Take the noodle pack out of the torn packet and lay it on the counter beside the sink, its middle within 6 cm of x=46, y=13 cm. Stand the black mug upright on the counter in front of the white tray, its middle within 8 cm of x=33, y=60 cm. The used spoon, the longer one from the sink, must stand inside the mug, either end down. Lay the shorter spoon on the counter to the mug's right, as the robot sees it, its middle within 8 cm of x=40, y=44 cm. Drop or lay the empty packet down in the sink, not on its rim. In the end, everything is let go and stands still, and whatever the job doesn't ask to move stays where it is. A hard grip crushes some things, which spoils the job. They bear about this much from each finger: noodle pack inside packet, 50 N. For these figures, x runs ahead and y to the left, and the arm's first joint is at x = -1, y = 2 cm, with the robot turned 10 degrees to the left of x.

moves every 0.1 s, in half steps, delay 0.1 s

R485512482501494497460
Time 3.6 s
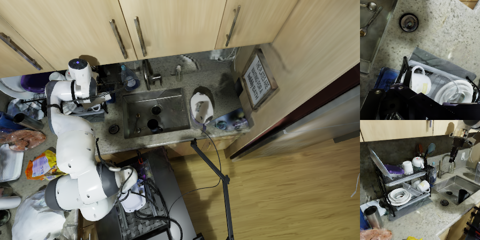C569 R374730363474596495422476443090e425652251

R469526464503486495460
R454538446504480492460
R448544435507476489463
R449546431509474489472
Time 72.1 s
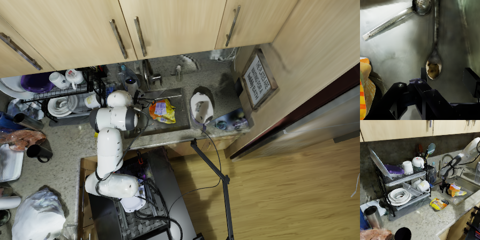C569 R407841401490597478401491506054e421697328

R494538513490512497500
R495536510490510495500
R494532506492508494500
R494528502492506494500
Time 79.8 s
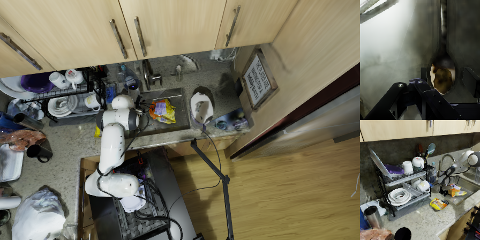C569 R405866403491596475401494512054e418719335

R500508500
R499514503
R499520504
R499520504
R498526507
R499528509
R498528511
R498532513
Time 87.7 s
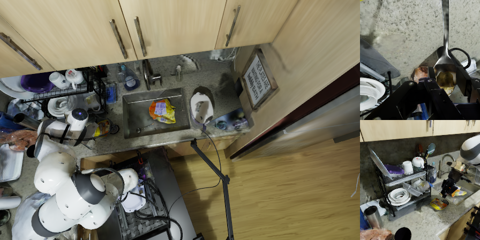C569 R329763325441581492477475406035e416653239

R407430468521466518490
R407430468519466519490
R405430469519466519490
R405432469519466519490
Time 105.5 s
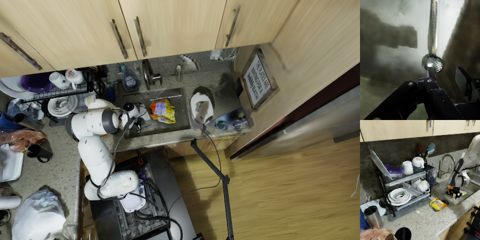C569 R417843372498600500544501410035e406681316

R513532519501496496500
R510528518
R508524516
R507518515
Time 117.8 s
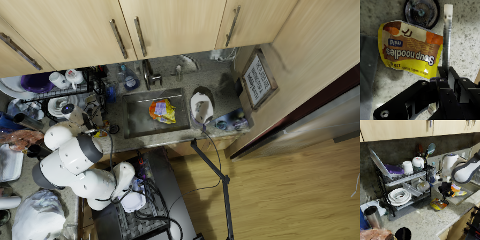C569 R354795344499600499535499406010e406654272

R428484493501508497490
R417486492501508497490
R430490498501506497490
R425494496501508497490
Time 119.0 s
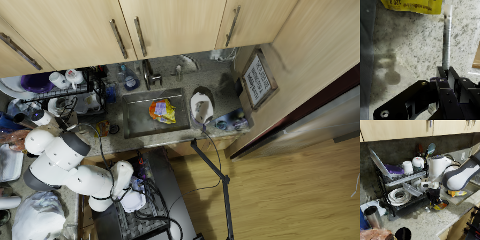C569 R321791335499600500529500404010e395657273

R415508493499508498490
R406510492499510498490
R422510495499508496490
R427530497499508496490
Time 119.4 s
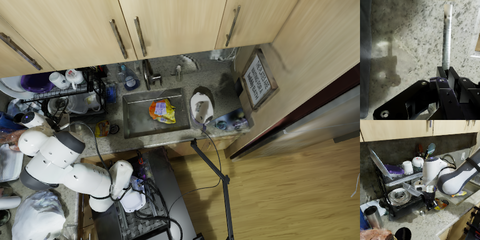C569 R310791331499600500527500404010e389659274

R430550500499508498490
R432562500499508498490
R440580503501506497490
R446592508
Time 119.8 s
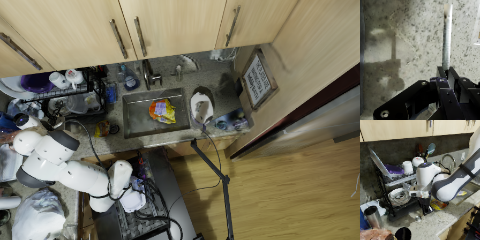C569 R302797329500600499526499403010e382663276

R455594511
R462596513
R464590512501506504490
R468572513501506504490
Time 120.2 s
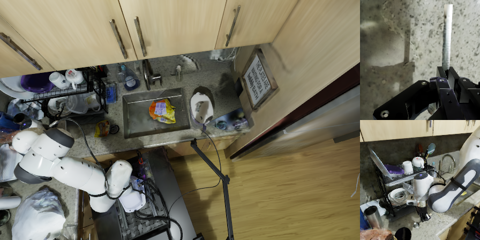C569 R297812328502600499525499403010e372670280

R472562512
R475552513
R477542512
R479538511
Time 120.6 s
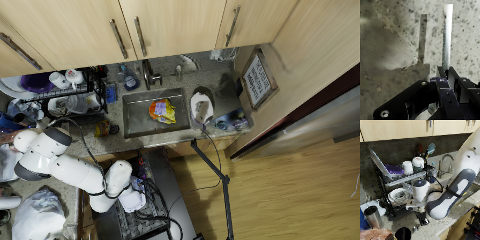C569 R296820328501600499525499403010e367675283

R480534511
R482530510
R482528510
R482526510
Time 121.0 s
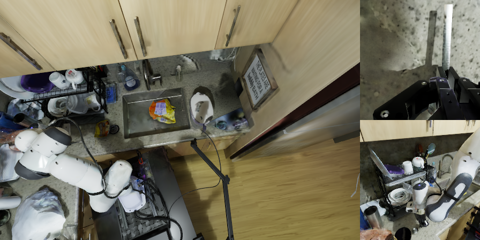C569 R295824328501600499525499403010e365678284

R484526510
R484526510
R484520510
R484514510
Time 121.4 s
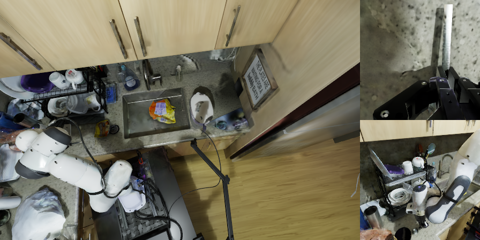C569 R295826328501600499524499403010e364679284

R484510510
R486508509
R488506508
R494506506
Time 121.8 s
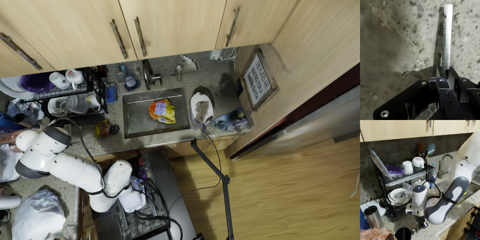C569 R294827329500600500524500403010e363680285

R497504503
hold
hold
R503500501500500500526
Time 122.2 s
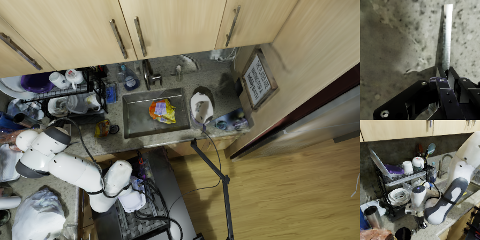C569 R293828329500600500523500403010e363681285

R503500501500500500526
R502500499500500500525
R502500499500498500516
R502500499500498500507
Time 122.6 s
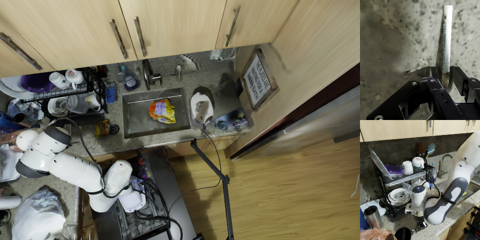C569 R293828329500600500523500403032e363681285

hold
hold
hold
hold
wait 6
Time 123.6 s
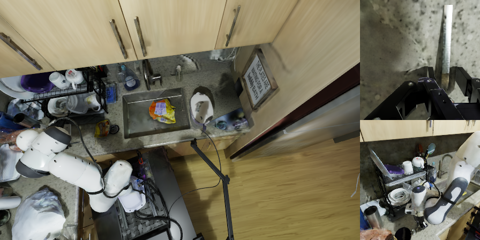C569 R293828329500600500523500403036e363681285

hold
R502476499
R502452499
R511412501500500500540
R522378501499500498540
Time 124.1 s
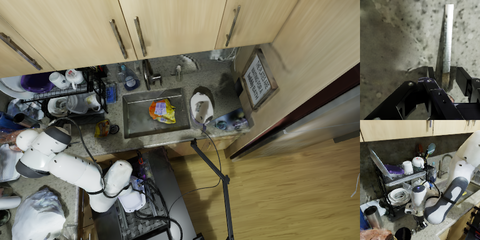C569 R292825330499600500524501403038e365678284

R543358502499500496540
R560350503499500496540
R570364502499500496533
R571380499499500496524
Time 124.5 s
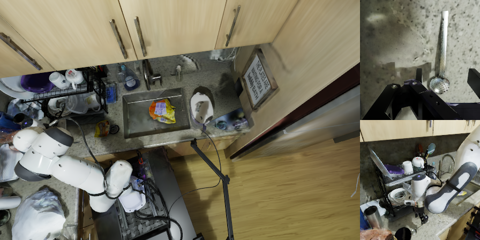C569 R295806332498600501524501403074e373670281

R566402495499500496515
R557418493499500496507
R545438491
R535454492
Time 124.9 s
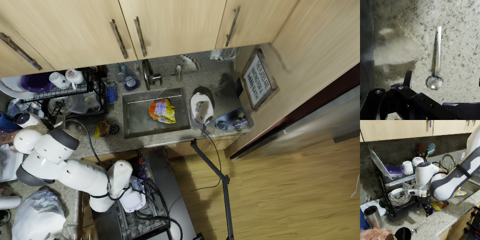C569 R301795333499600501524501403089e382663277

R527470491
R521480493
R517486494
R515486495
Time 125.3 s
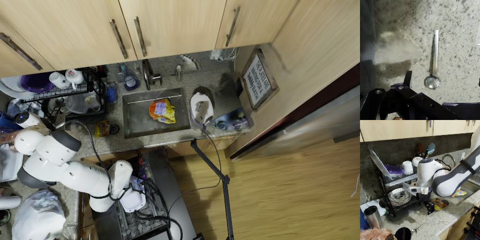C569 R303792333499600501524501403089e385661276

R515486495
R511486496
R507488496
R503494497
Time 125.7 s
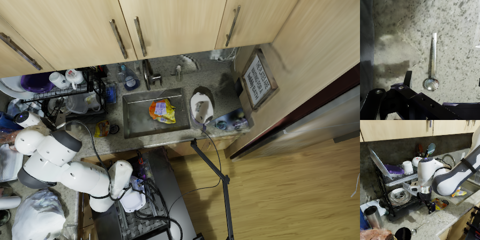C569 R305791333500600500524500403089e386661275

R501498496
R499502496
R497504499
hold
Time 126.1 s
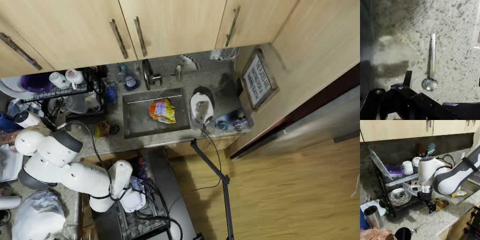C569 R306790332500600500524500403089e387660275

hold
hold
hold
hold
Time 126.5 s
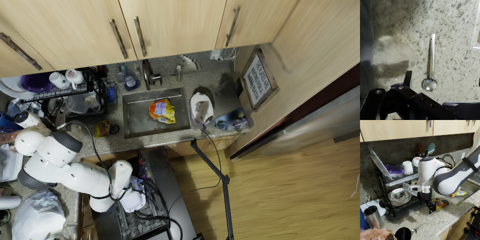C569 R306790332500600500524500403089e387660274

hold
hold
hold
hold
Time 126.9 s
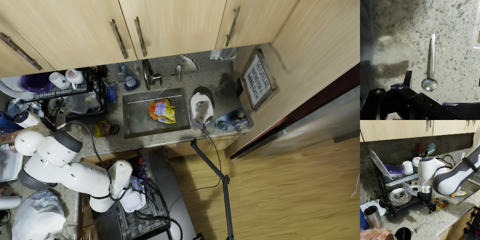C569 R306790332500600500524500403089e387660274

hold
hold
hold
hold
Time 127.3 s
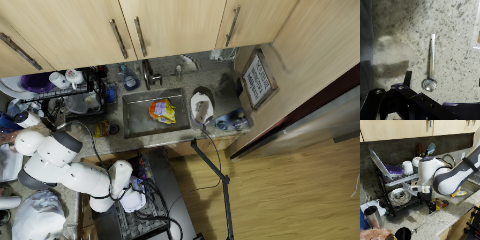C569 R306790332500600500524500403089e387660274

hold
R496500501
R496498501
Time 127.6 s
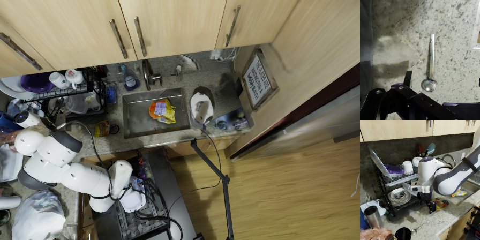C569 R306790332500600500524500403089e387660275

R496498501
hold
hold
hold
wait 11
done
